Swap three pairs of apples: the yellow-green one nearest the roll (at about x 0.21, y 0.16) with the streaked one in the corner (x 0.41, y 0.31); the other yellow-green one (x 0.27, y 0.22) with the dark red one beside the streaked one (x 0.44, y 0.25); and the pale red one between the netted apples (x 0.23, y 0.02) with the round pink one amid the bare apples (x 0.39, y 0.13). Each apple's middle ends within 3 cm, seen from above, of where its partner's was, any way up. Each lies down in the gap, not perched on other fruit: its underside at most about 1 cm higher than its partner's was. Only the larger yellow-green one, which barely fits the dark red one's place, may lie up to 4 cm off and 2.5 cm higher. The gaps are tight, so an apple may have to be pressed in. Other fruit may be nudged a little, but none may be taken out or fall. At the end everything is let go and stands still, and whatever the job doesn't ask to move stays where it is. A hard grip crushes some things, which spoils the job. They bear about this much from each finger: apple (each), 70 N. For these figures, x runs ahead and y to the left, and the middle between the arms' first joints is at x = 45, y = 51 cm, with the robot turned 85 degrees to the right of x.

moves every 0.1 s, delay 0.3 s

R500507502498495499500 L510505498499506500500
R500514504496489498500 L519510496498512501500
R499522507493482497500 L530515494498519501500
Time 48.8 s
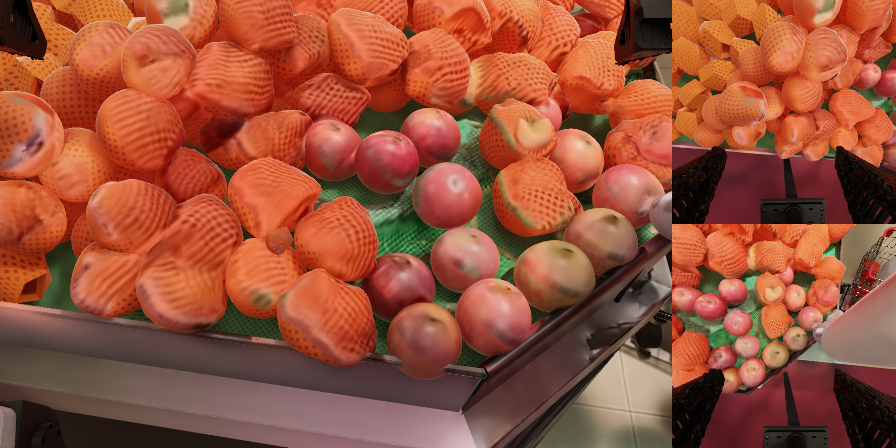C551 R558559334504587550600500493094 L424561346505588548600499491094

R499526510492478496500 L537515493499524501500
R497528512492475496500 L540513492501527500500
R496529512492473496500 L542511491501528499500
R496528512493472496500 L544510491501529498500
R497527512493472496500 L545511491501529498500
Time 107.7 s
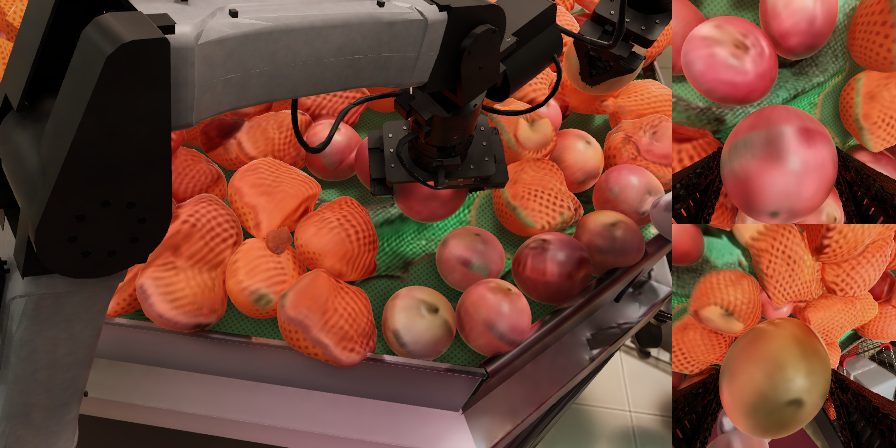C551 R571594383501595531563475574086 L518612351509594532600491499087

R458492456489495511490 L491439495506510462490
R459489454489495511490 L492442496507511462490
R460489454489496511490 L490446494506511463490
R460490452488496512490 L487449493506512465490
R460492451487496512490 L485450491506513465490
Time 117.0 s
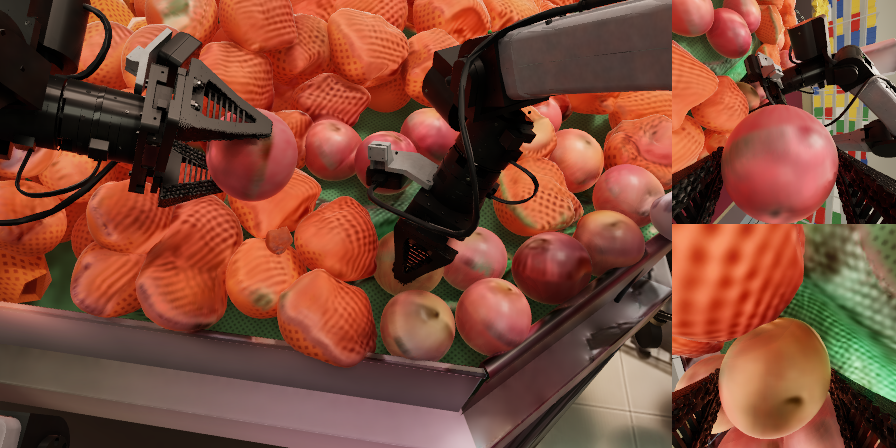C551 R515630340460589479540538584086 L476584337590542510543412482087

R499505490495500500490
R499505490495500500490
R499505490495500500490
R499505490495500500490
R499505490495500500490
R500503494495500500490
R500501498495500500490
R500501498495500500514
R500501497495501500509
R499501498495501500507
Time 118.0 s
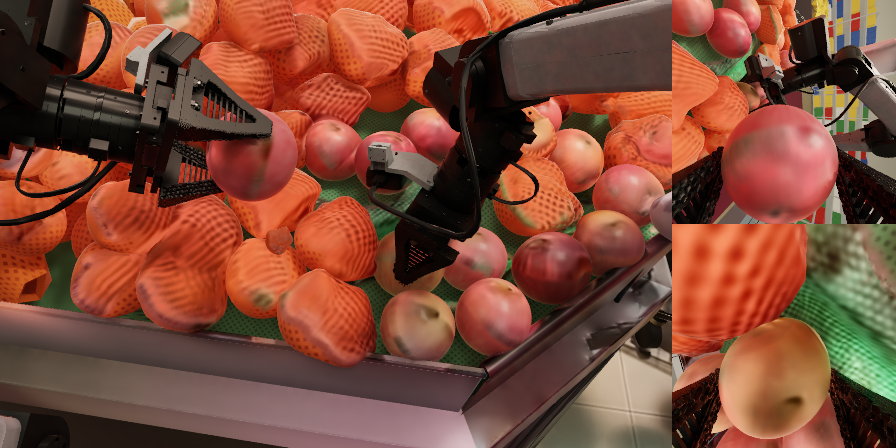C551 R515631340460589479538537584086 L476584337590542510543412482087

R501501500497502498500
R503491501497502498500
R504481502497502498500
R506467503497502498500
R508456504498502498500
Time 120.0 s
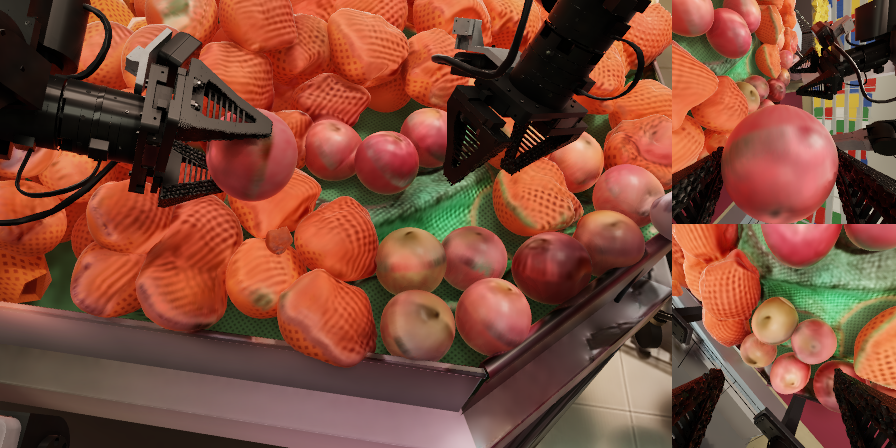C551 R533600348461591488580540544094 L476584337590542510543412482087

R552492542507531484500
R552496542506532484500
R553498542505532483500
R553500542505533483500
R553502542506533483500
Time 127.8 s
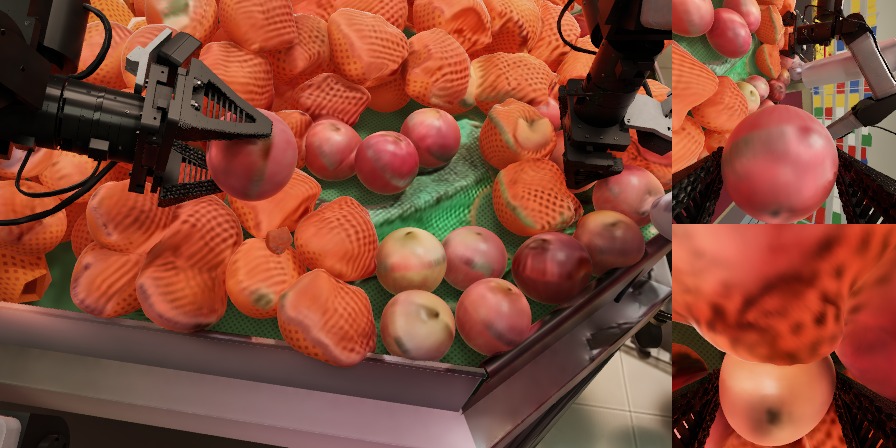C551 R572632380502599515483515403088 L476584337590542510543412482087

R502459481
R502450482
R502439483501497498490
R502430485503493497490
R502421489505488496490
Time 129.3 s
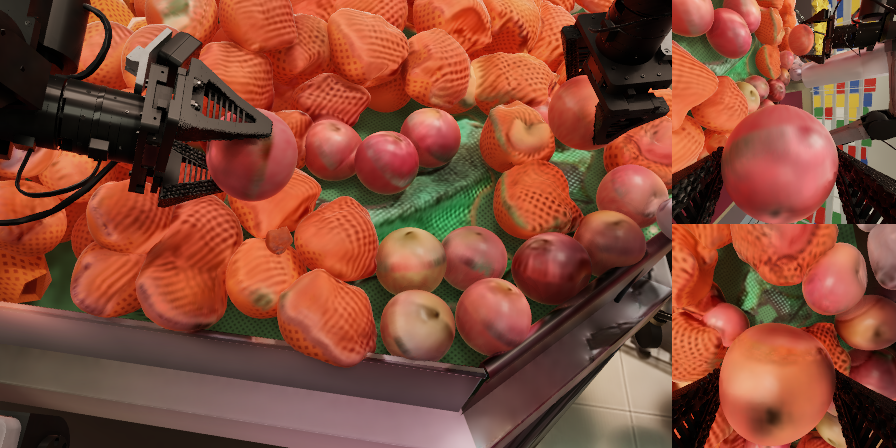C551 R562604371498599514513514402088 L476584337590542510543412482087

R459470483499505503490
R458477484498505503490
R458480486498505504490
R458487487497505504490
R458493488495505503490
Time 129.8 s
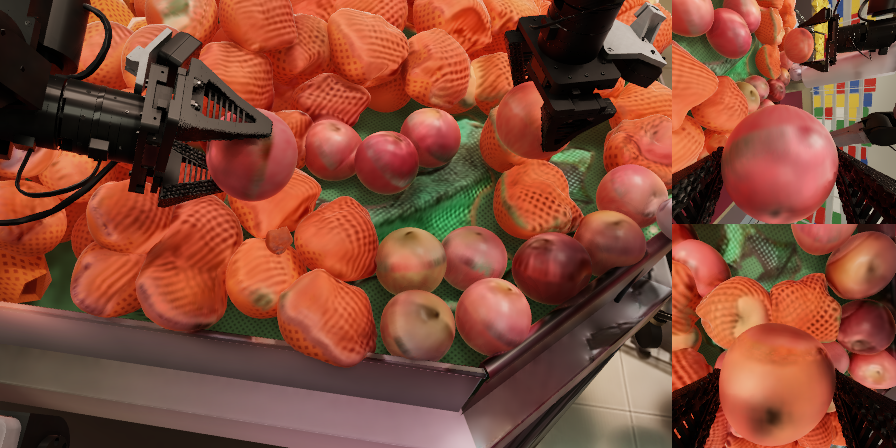C551 R546600365495600508514508401088 L476584337590542510543412482087

R463503490495505503490
R467510491496505503490
R480518494498505502490
R489526498500505501490
R494526503502504501490
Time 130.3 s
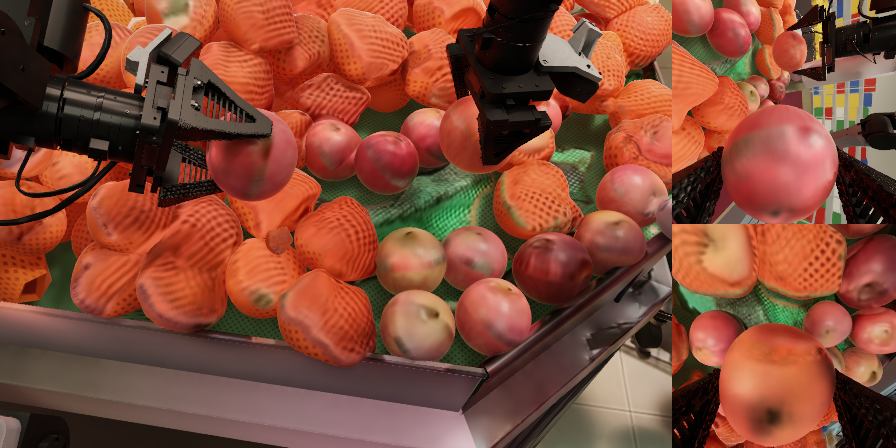C551 R530604360491600501514502401088 L476584337590542510543412482087

R495521507504504501490
R494506510506503502490
R493503510506503502490
R494503508505503501490
R495500506504503501490
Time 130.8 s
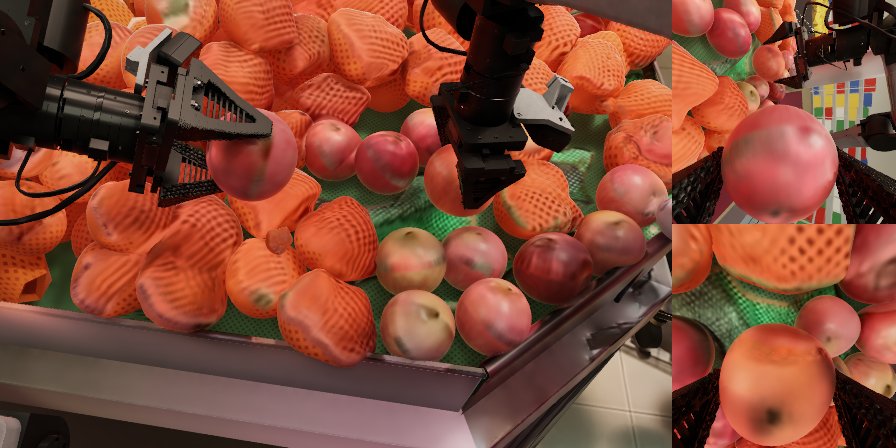C551 R529617358492600497512498401088 L476584337590542510543412482087

R495500505503502501490
R495500505503502501490
R495502504503502500490
R496499503502502500490
R497500502
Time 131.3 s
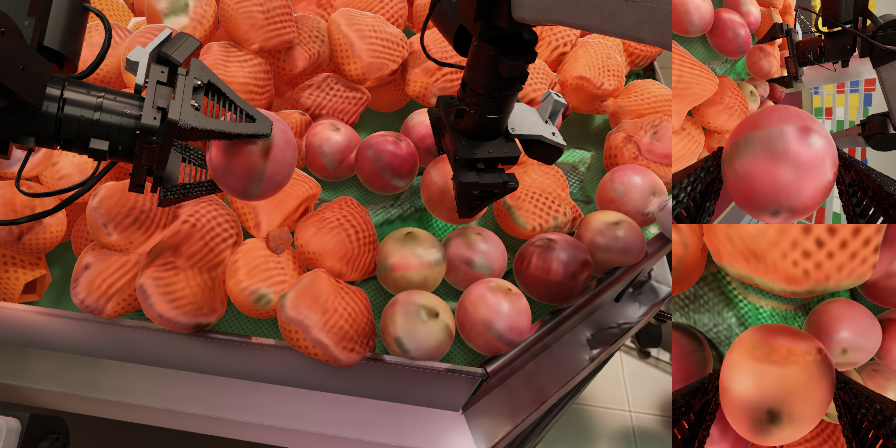C551 R529621359491600500512501401088 L476584337590542510543412482087

R497500500
R497502500
R498504500
R498503499
R498501498
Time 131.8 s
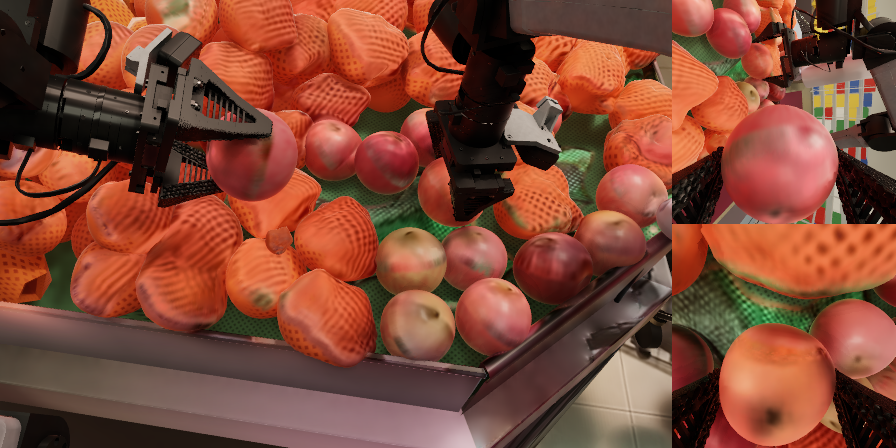C551 R528624360490599502512503401088 L476584337590542510543412482087

R498499497
R498499497
R499499497499502499490
R499499497
R498499497
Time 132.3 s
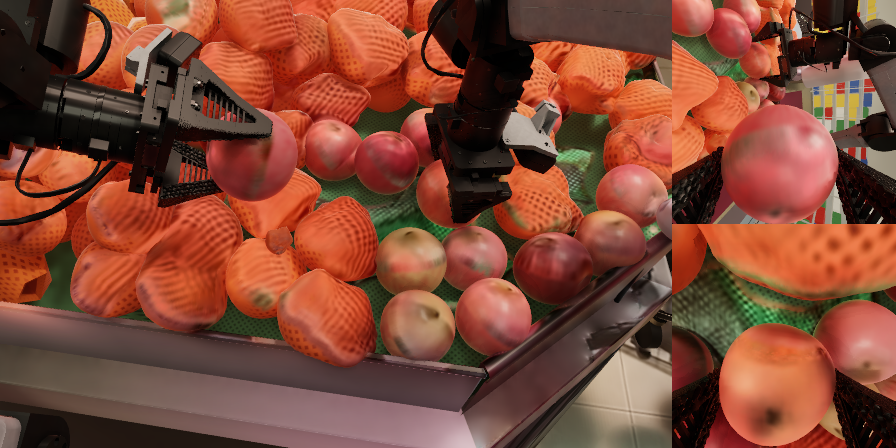C551 R528625360489599503511504401088 L476584337590542510543412482087

R499499497
R499499497
R500498498
R500498498
R501498498
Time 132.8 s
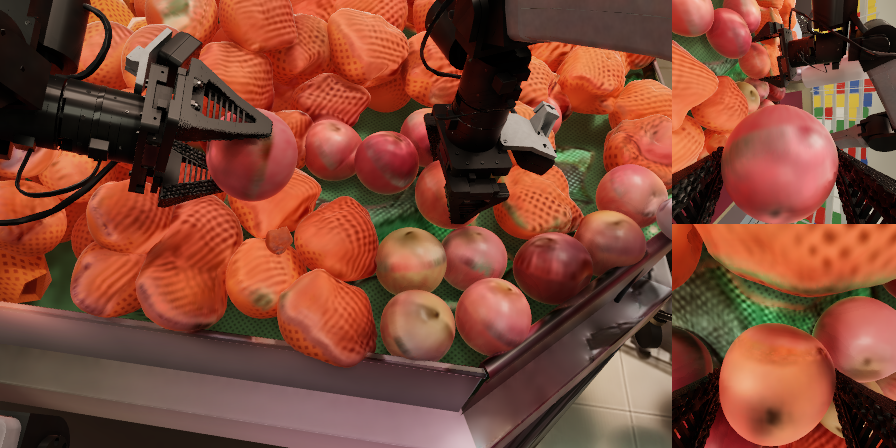C551 R527625360490599503510504401088 L476584337590542510543412482087

R501498498
R501498498
R501498498
R501498498
R501498499
R501498498
R501498498499500499514
R501498499499500499507
R501498499499500499505
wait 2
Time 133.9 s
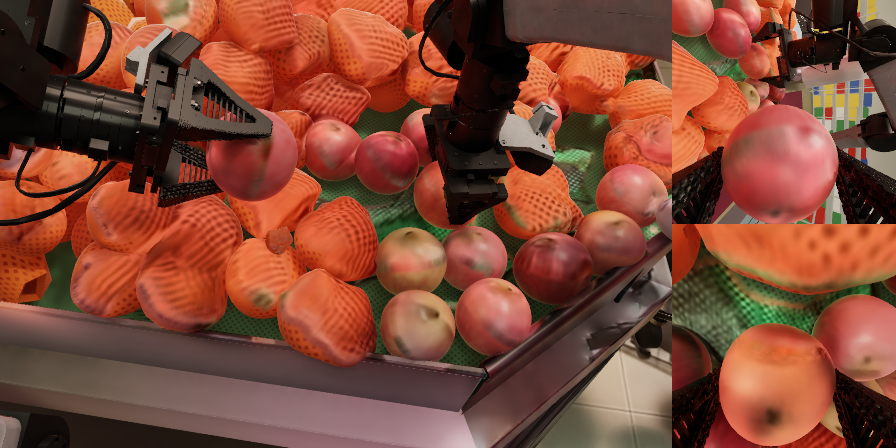C551 R527625360490599502510503401093 L476584337590542510543412482087

hold
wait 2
R500490501
R501479501
R502466501 L510501501502497500490
R502458502 L521501503503494499490
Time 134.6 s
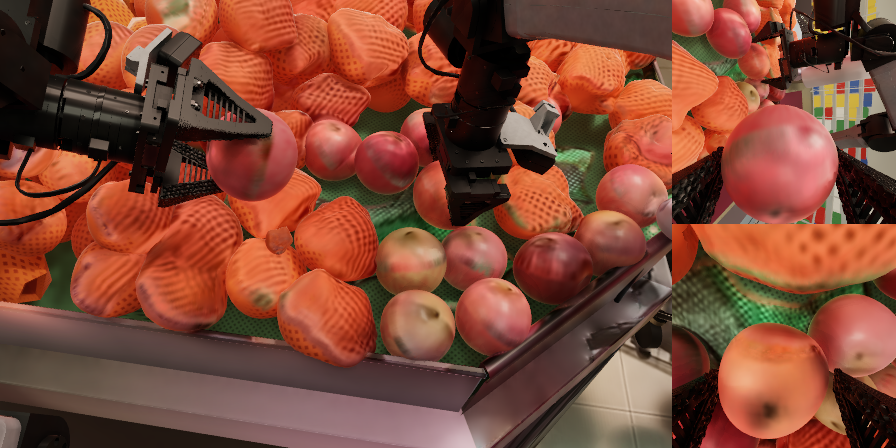C551 R527624359490600501510502401093 L476584337590542510543412482087

R505453499505498503500 L532502505505490498490
R509452496507495506500 L538498509507487498490
R513450491510491510500 L539494518510483497490
R514444491514487513500 L539491524511480496490
R516445490516485515500 L539489528512477495490
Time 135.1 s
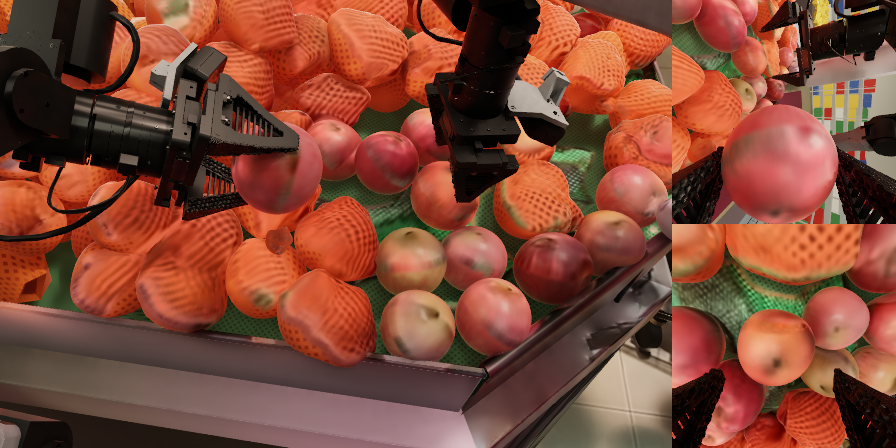C551 R528610357490599500512501401093 L487587333590542512544412483087

R516451488516483516500 L538486529514476494490
R514456487515482516500 L538485532515475493490
R513458488516482516500 L537488535514474493490
R510460490515482515500 L535491539512477493490
R507464491515484514500 L532490540511480493490
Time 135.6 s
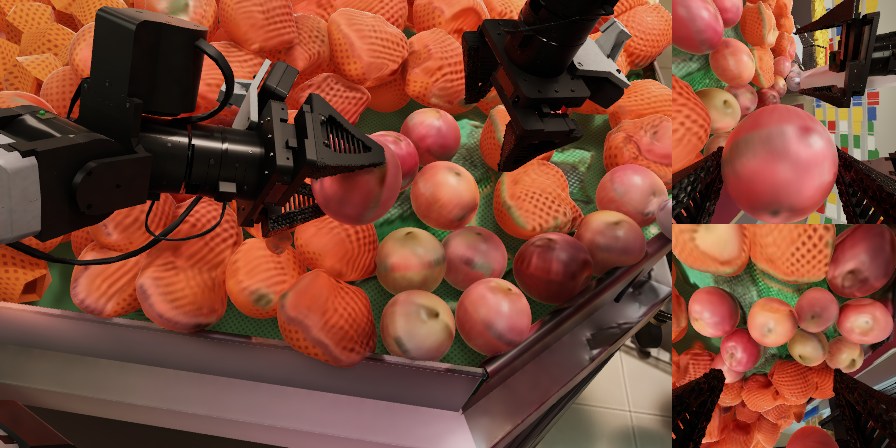C551 R535590352473596512524518405093 L504589334588541526546413482087

R503474495512487511500 L521484537510483492490
R499482500511491508500 L521475535511486491490
R498488503509494506500 L521466534513489489490
R498490505509496505500 L524466532513491489490
R499490506508497504500 L521470529511491490490
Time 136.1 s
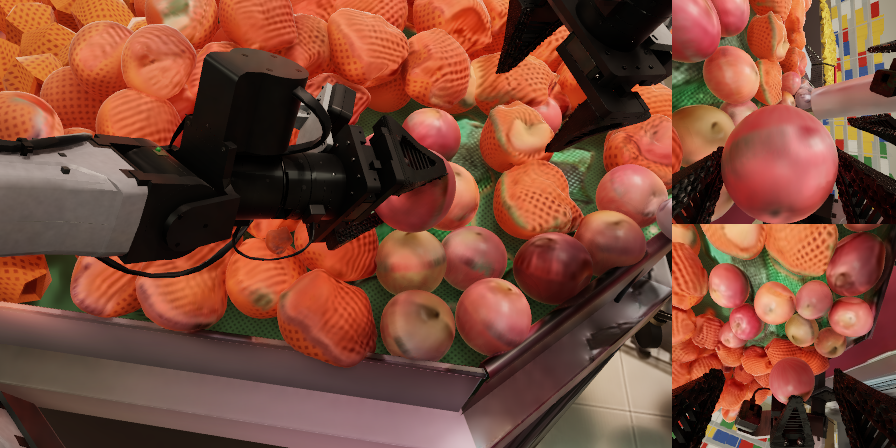C551 R538582348462591514533528410093 L513598339582544535551415487087

R500491506508498503500 L514471523510492491490
R501492507508498503500 L512471522510492491490
R500495506506499502500 L512471522510492491490
R500497507505499501500 L514472522510492491490
R499499507503500500500 L514473522509493492490
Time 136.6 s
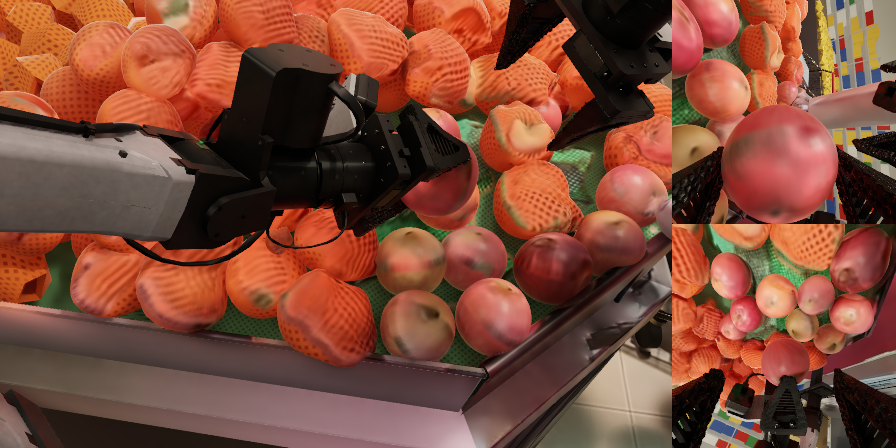C551 R538580347458590516535532412093 L519598343583542538550414486087

R499501505 L513473522509493492490
R500501503 L513472522509493491490
L510473520509493491490
L508473518509493492490
L507471517509493492490
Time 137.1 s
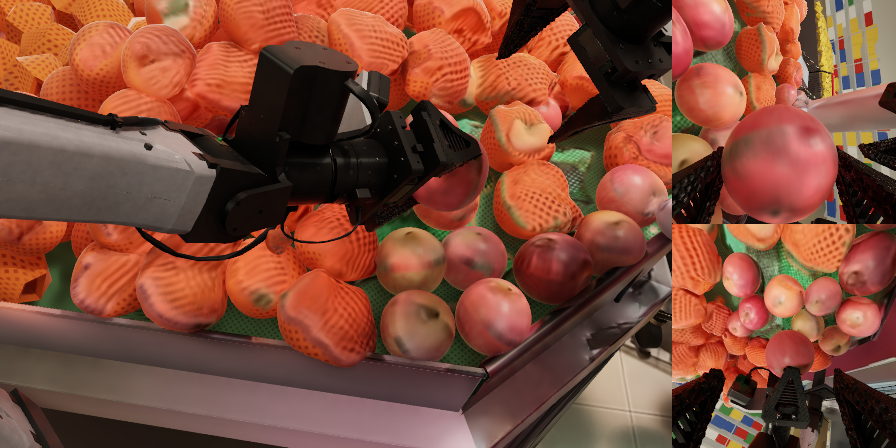C551 R538579349458588519536536414093 L522598345583541538550414486087

L507470517510493492490
L506471516509493492490
L506472516509493492490
L505474515508493492490
L504478513507495493490
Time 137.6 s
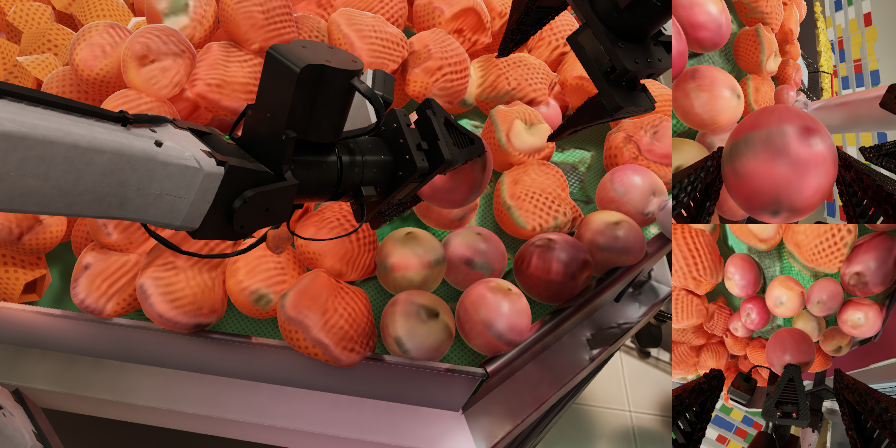C551 R538579349458588519536536414093 L523598346583541539549414486087

L502485509505496495490
L501491505503498497490
L500496502
hold
hold
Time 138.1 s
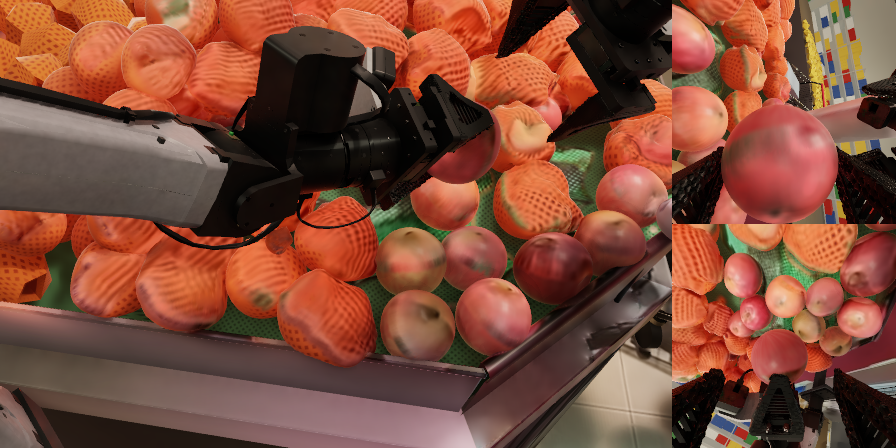C551 R538579349458588519536536414093 L525592349583532546544412482087

hold
L500502499
L500502499
L500502499
L500502499
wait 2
L499502500
R490505499
R479508498
R470514498
R466515500
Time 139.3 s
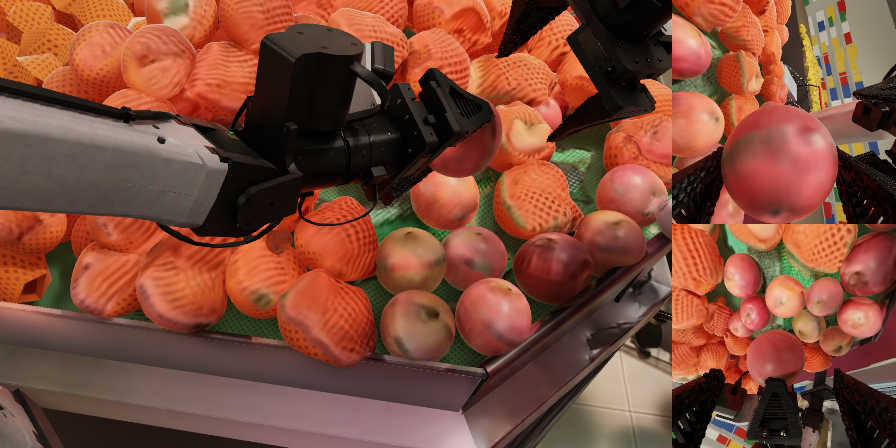C551 R538579349458588519535536413093 L525591349583532546544412482087

R473516506503501501500
R481515510505502501500
R487516513505502501500
R488516513506502500500
R490510510505501500500
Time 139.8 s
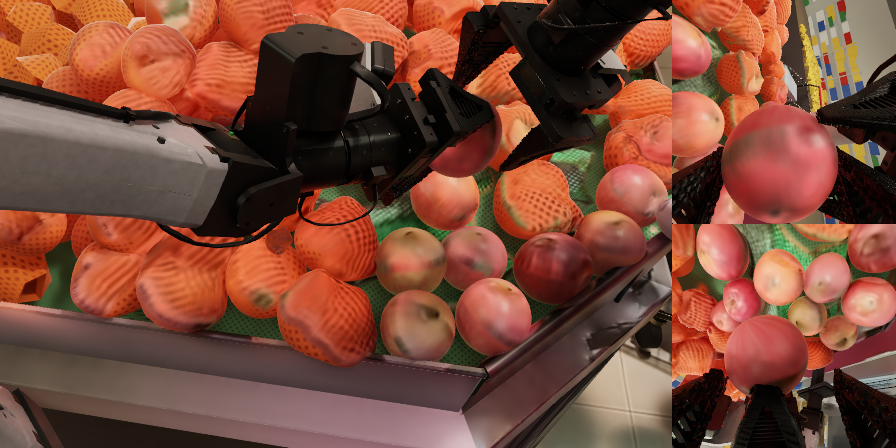C551 R527587346457589514536531412093 L525591349583532546544412482087

R493505508504501500500
R497501506503500500500
R498501505503500500500
R498501504
R498501504
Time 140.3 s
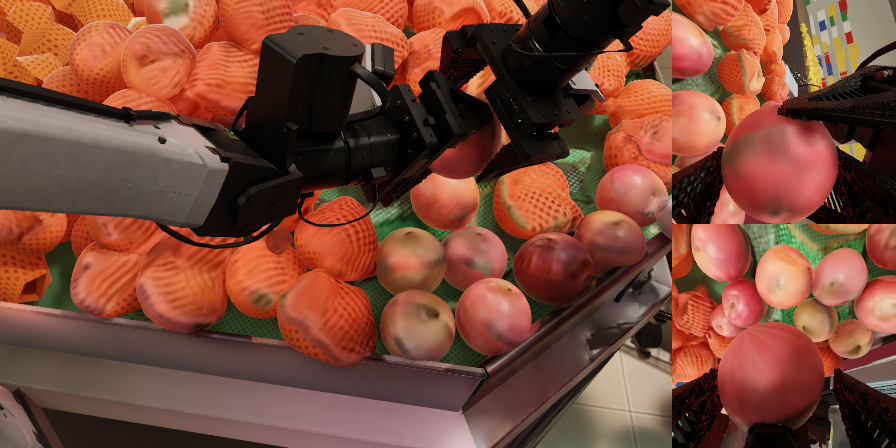C551 R524591348457589517535533412093 L525592349583532546544412482087

R498500503502500500493
R498499502502500500493
R499499501501500500486
R500499500501500500486
R500498500501500500486
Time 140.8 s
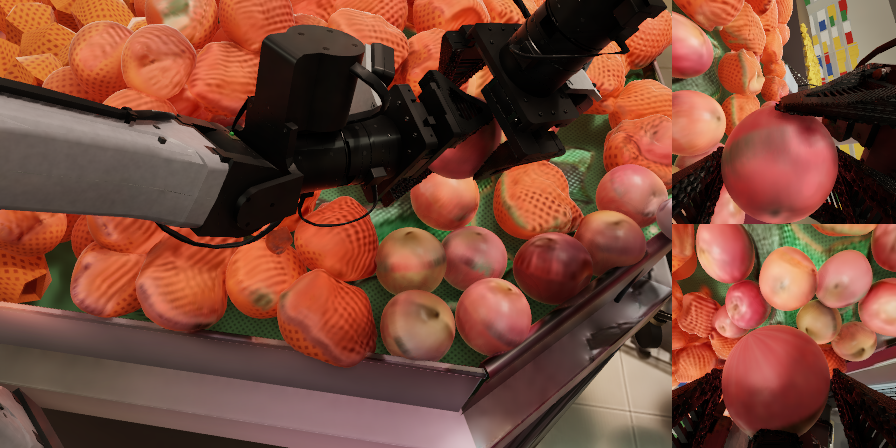C551 R524592349457589519535535413086 L525592349583532546544412482087

R500499500501500500493
R500498500501500500493
R500498500501500500493
hold
hold
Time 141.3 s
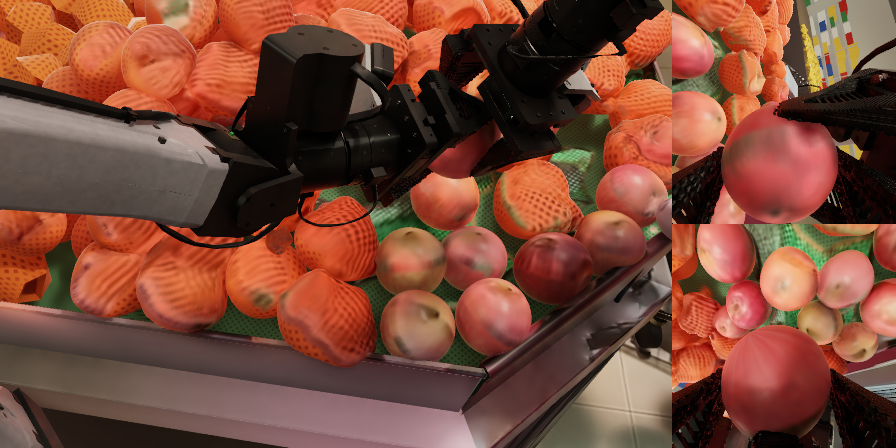C551 R524592349458589519535535413084 L525592350583532546544412482087

hold
L501499499501501500514
L501499499501501500509
L500499499500500500507
R500496500
R500496500 L491498494
R500496500 L483495490
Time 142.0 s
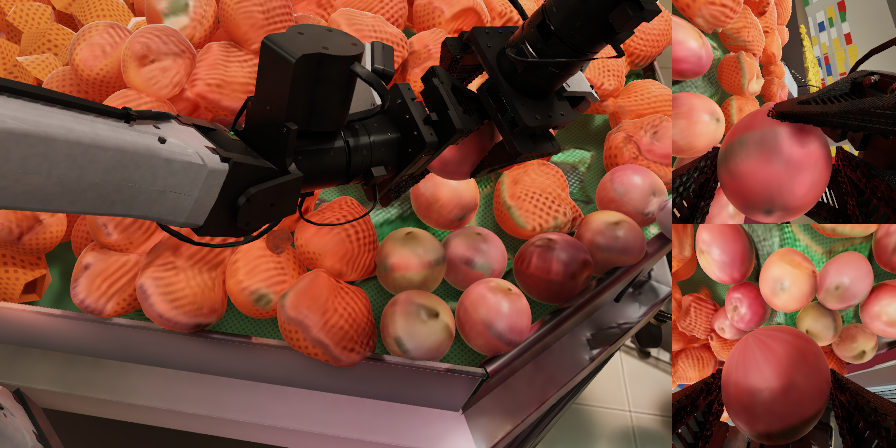C551 R524592349458589519535535413084 L525591350583532546544412482094

R500496500 L472491483
R501497501 L465489478
R511498506500502498490 L461489477499501502500
R519499510499505496490 L459499478498502506500
R529499515499507494490 L459513479497504516500
R538498520499509492490 L459526480496506525500
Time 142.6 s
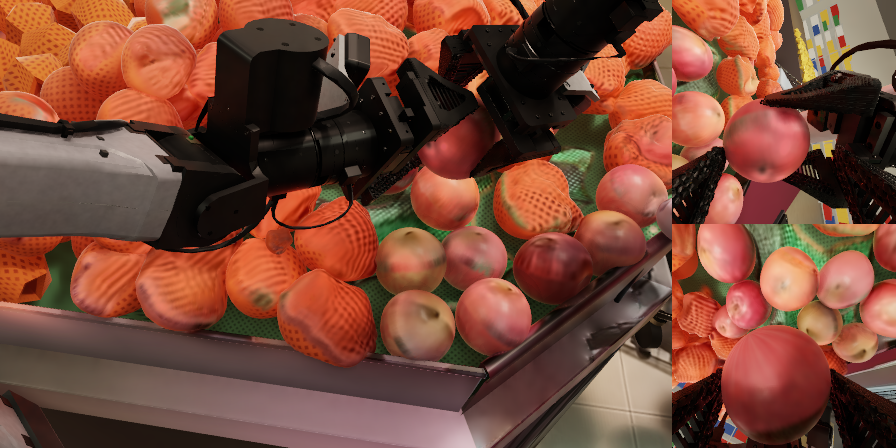C551 R524592349459589519535535413084 L515580344584523549539411476094

R541499523498509491490 L459533480495507531500
R541503523497508490490 L458530480496508532500
R541505521497508489490 L457524479497509532500
R541507519497508489490 L456522477498509533500
R542507519497508489490 L456523475497509533500
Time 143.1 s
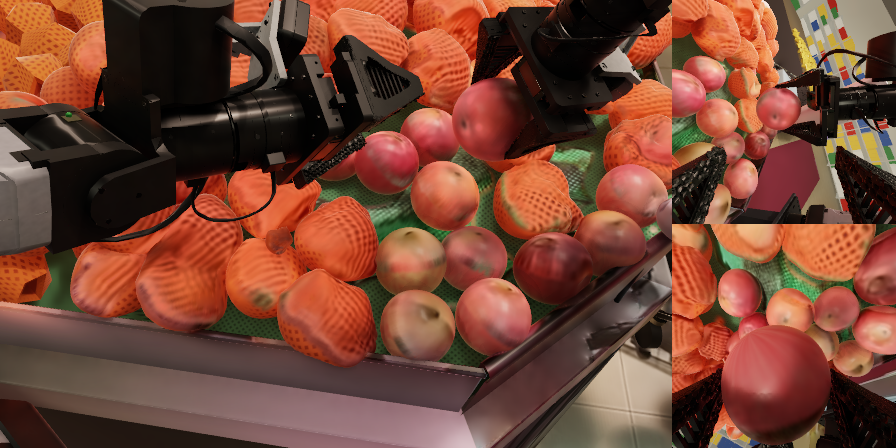C551 R536591356469592524527533410084 L503577341581534548552421468094

R543507520497508489490 L455525474497509533500
R543508521497508488490 L452525473496509533500
R544509521496508488490 L451523473496508533500
R544510520496508488490 L451521473497508533500
R545510520496509488490 L450520473497507533500
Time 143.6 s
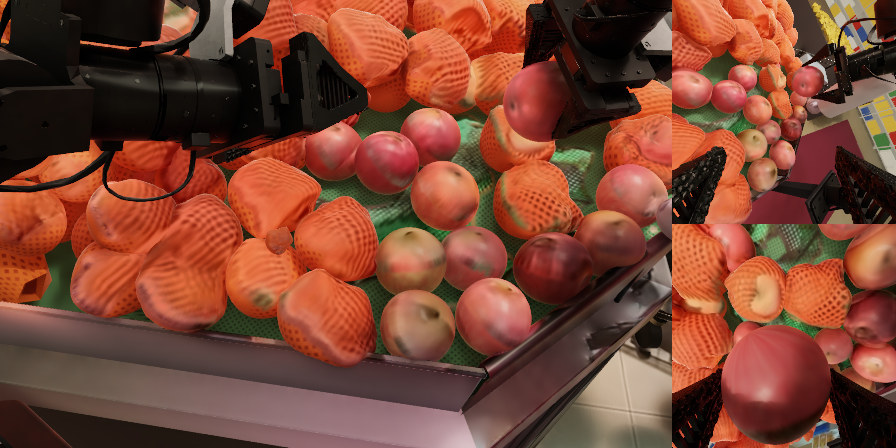C551 R553593365485595527518529406083 L488574337570554546571446454094

R542516516495511490490 L451521475497506531500
R536519513494513492490 L455521477496504528500
R527517508494511495490 L464522480494502522500
R520518506493512498490 L473521483493500517500
R516518505494513500490 L479520486492499512500
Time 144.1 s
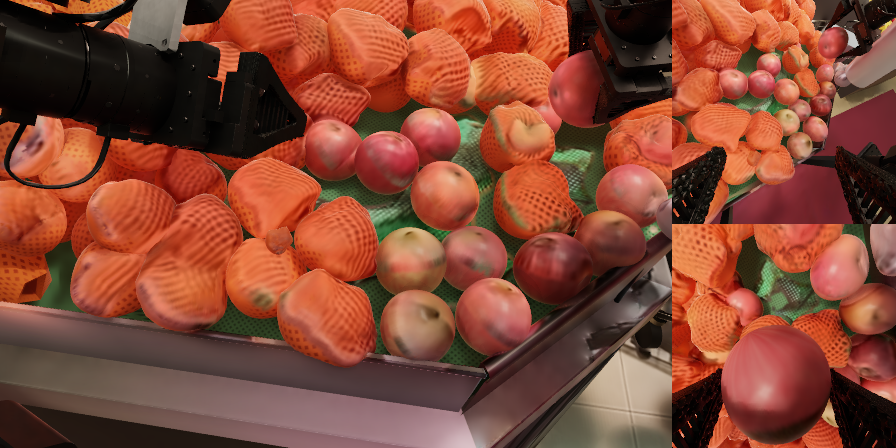C551 R565596371497597525510525404083 L477572333559567545577470444094

R514518504493514500490 L482518487492498510500
R513518502493513500490 L484516489492497508500
R512516502494512500490 L485515489492497507500
R512514501495511500490 L486514490492496507500
R512513501495510500490 L488512490493497506500
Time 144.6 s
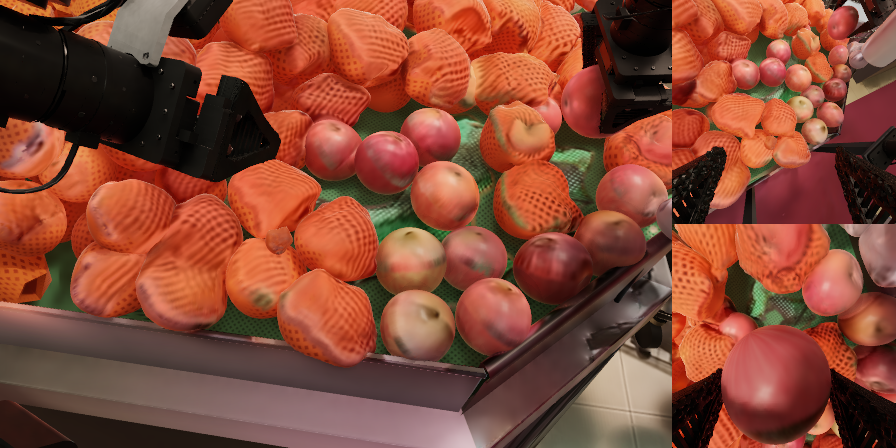C551 R569602373500598520497520402083 L474574332554572544578477442094

R512514501495509500490 L491510491494498505500
R511516501494509500490 L494508493495499503500
R510513501495507500490 L496506495496499502500
R509510501496505500490 L498503497
R508506501497504500490
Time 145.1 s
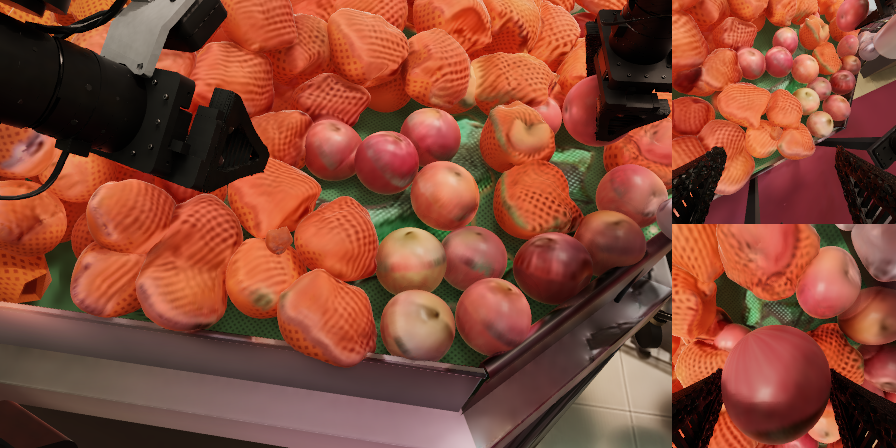C551 R571606373500599517487517402083 L471576330549577542580479445094

R507505501497503499490
R507505501497502499490
R507505501497502499490
R506505499497502499490
R505504497497501499490
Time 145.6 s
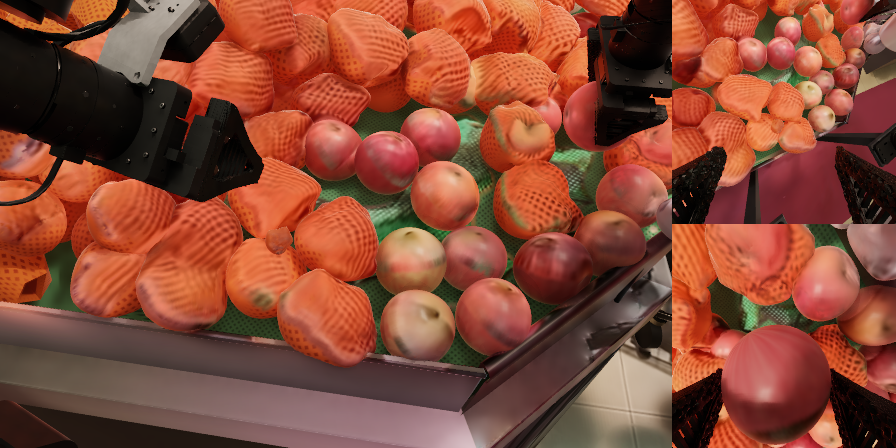C551 R571607374500599516484516403083 L470577329548578540581479445094

R502502496
R501500497
hold
hold
hold
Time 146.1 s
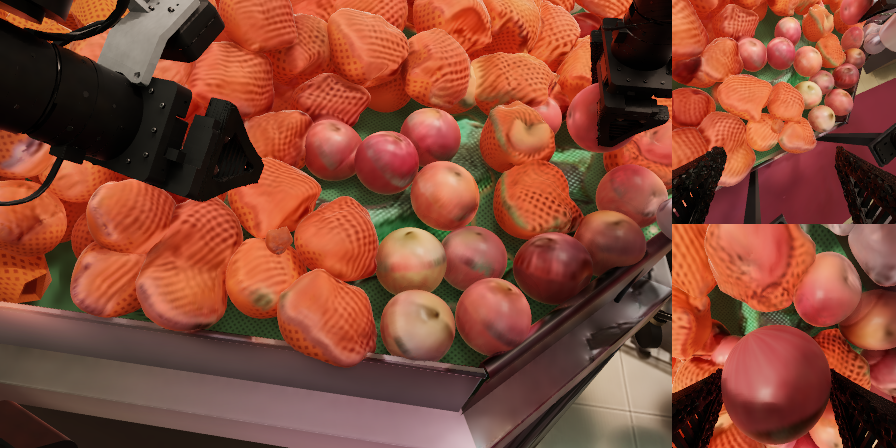C551 R573608374501599514483514402083 L470577329548578540581479445094

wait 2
R500508500
R500515500
R500524499
R500532499
R500530500
R500524504
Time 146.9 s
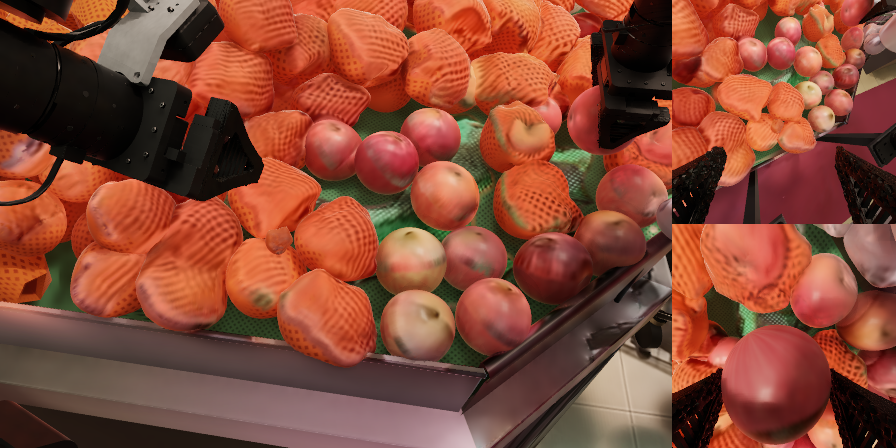C551 R573610373501599512483512402083 L470577329548578540581478446094

R500521505503500500490
R500522502
R500519499501505501490
R500518496499510501490
R501519494498517502490
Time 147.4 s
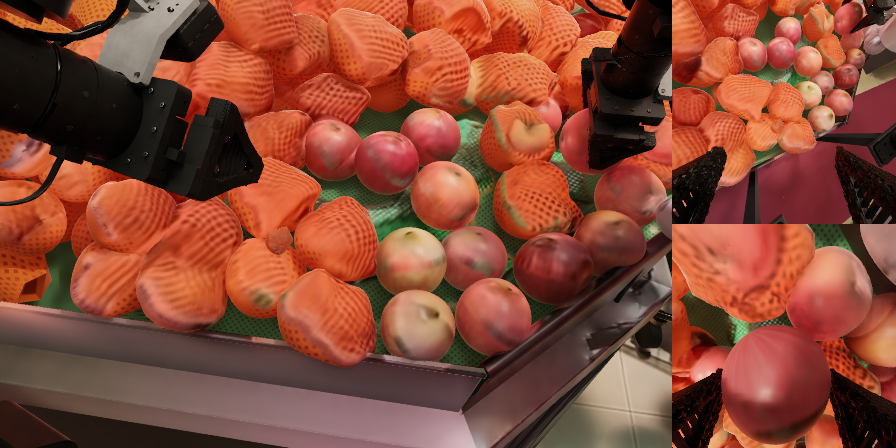C551 R573617374501599514483514403083 L470577329548578540581478446094

R500521494498523503490
R499523494497518503490
R499525493497512502490
R498524492496489499490
R498523491495468496490
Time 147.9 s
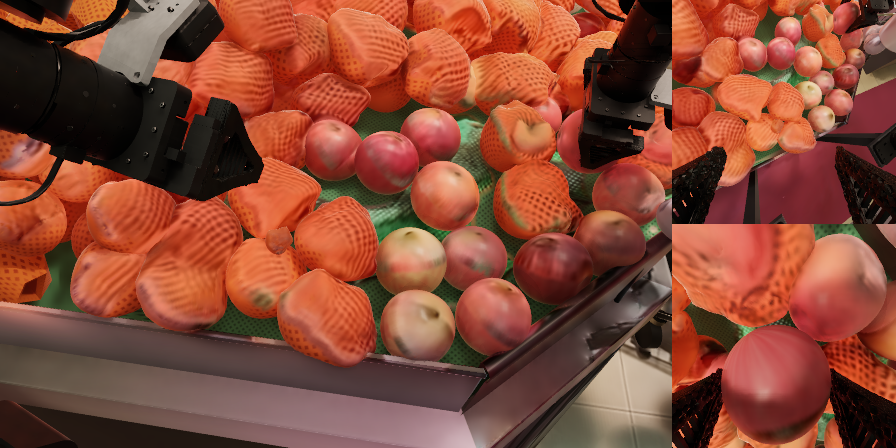C551 R573619376502598517465517408083 L470577329548578540581478446094

R498525492495461494490
R498528493494461494490
R497532494494472496490
R496534495494481498490
R495533494494505502490
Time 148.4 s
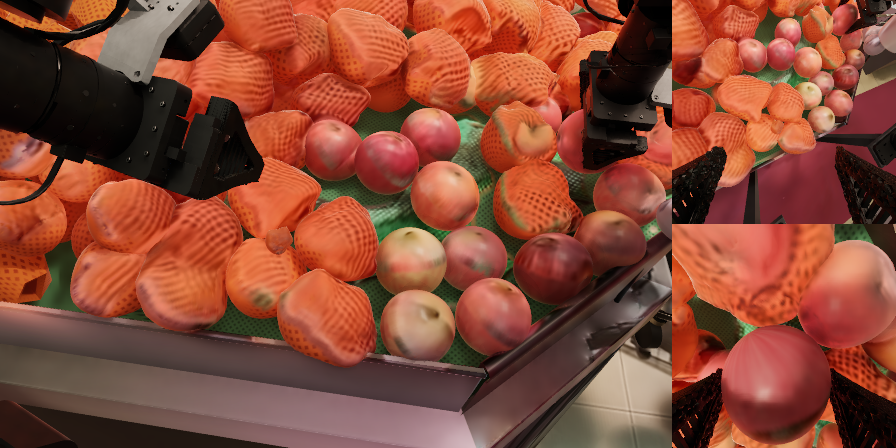C551 R574620376502598519491519402083 L470577329548578541581478446094

R495533492494527506490
R494534494495534508490
R494537495494536508490
R493539495493525507490
R493540496493516505490
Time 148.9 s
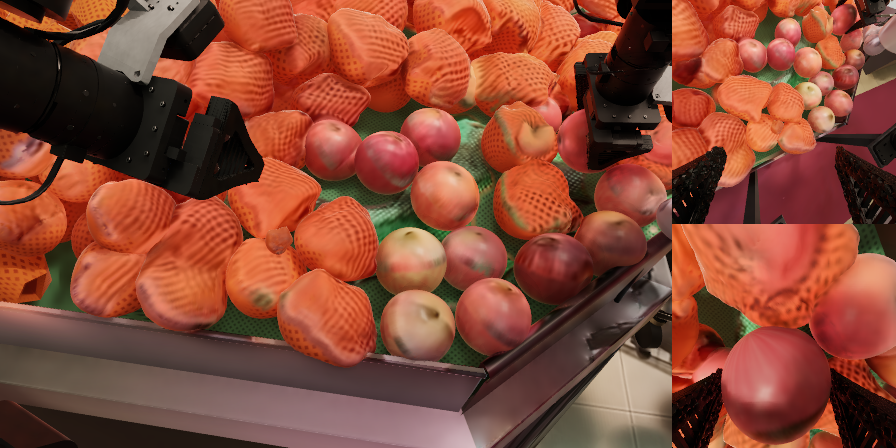C551 R574620378503598520479520404083 L470577329548578541581478446094

R493539495493509504490
R493538493492488500490
R493537492492468496490
R493538494492461495490
R493539496492459495490
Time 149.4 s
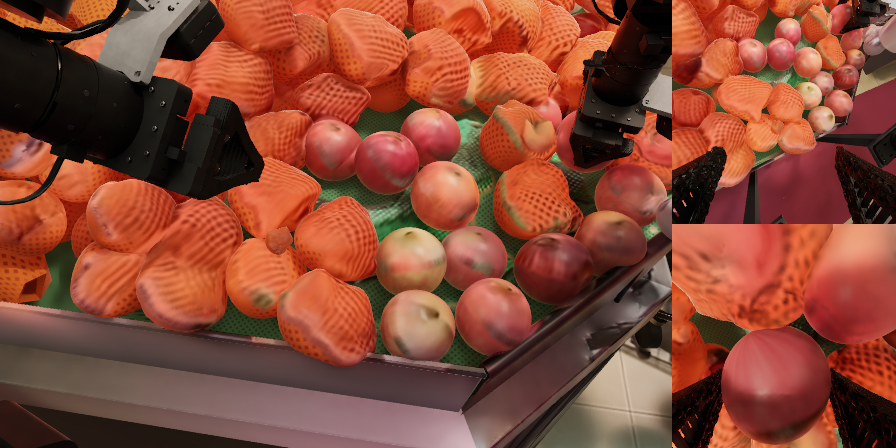C551 R574622379503598520464520409083 L470577329548578541581478446094

R493540498492469497490
R493541500492477498490
R492541500493496502490
R492541500495512504490
R492540500496512504490
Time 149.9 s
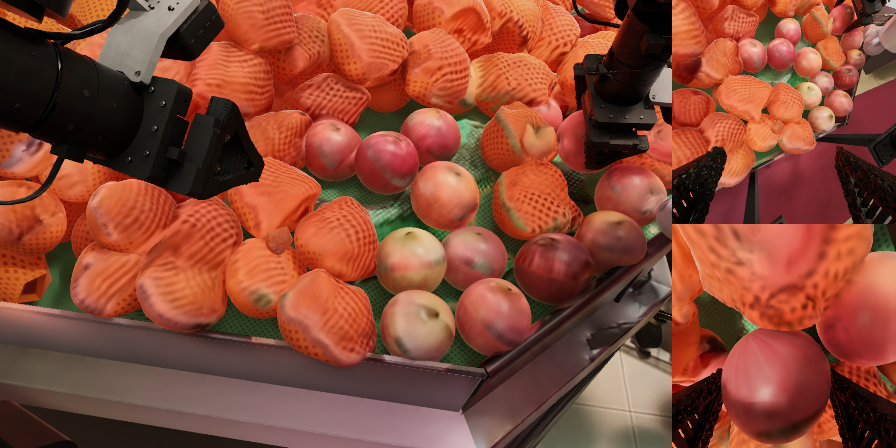C551 R575622379503598518493518402083 L470577329548578541581478446094

R492540500496509504490
R492540499496504503490
R492539499496502503490
R492539499496501503490
R492539499495501503490
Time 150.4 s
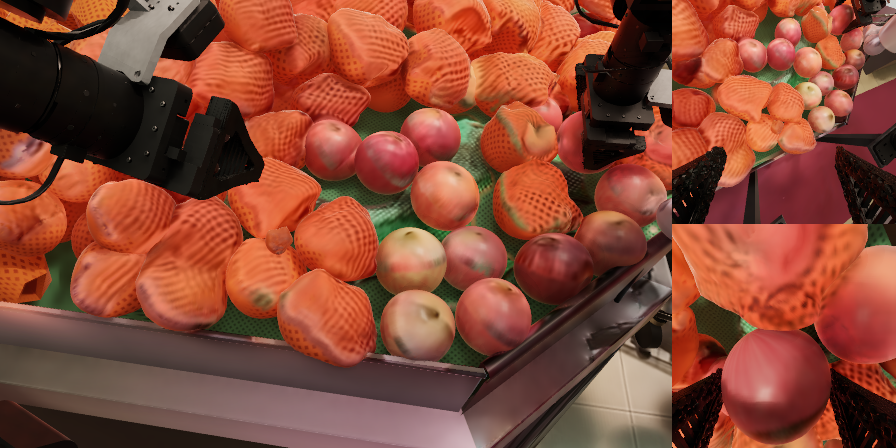C551 R575622379503598517484517403083 L470577329548578541581478446094

R492539499495501503490
R492539499496500502490
R491539499496500502490
R492539499495500502490
R492539499495500502490
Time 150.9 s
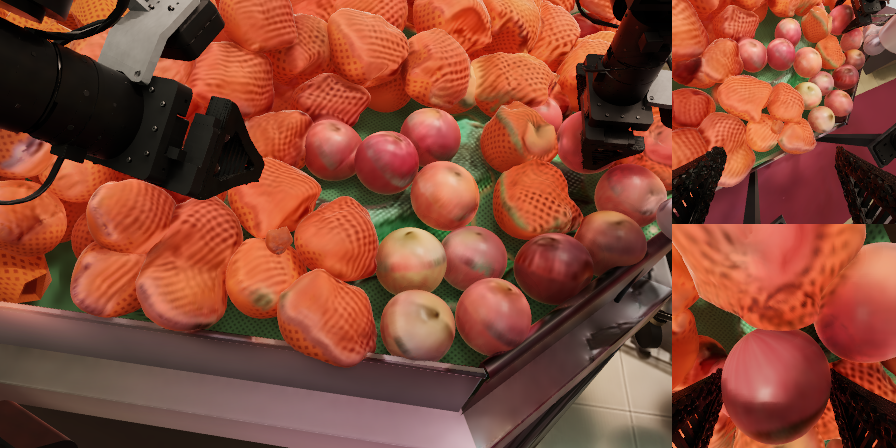C551 R575622379503598517482517403083 L470577329548578541581478446094

R492539499495499502490
R491539499495499502490
R492539499495499502490
R492539499495499502490
R500500500500500500490
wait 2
R497503501
R497503501
R498503502
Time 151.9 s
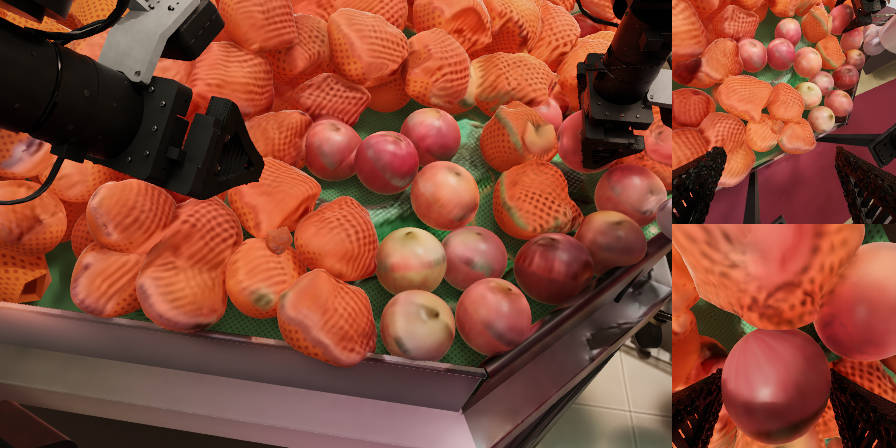C551 R575622379503598517482517403083 L470577329548578541581478446094

R495499497498499501490
R493495492496498503490
R493496485496498503490
R494498478497498503490
R494499479497506504490
R494499480497513505490
R493502482496520506490
R494506483496525507490
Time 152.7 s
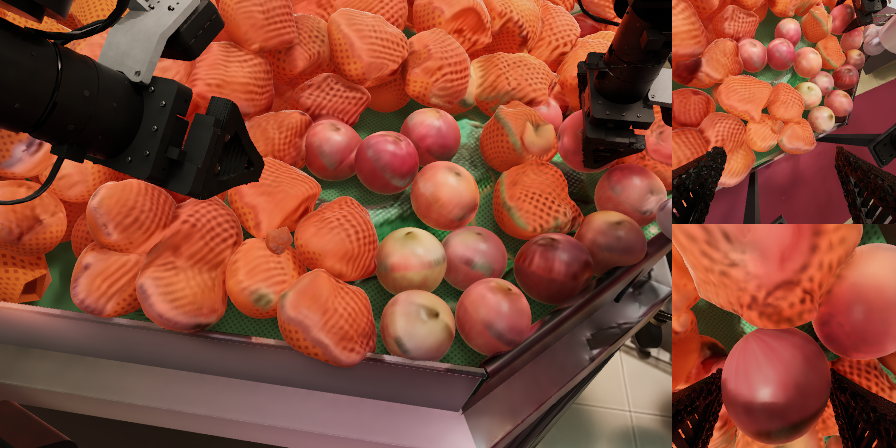C551 R575622378504598518481518403083 L470577329548578541581478446094

R494509483496520506490
R494513484496514505490
R495512484495486500490
R495511484494460495490
R495513484494453494490
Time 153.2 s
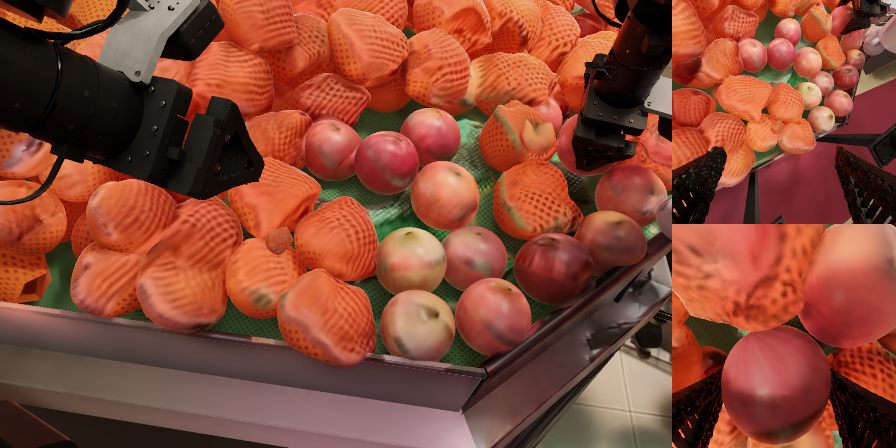C551 R574622378503598518462518409083 L470577329548578541581478446094

R494515485494455494490
R493518485494467497490
R493520486494477499490
R492519486494507504490
R492519485495533508490
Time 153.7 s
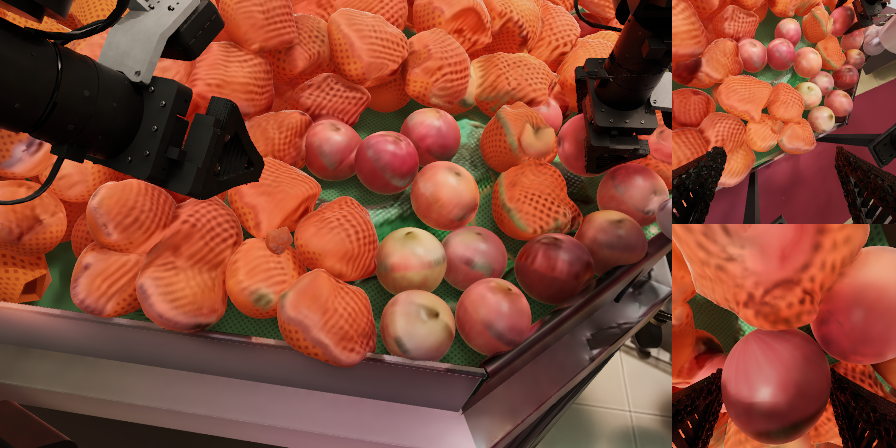C551 R575623378503598519497519402083 L470577329548578541581478446094

R492520485495541510490
R492521485494540510490
R493521484493527508490
R494521483492517506490
R495521483492487500490
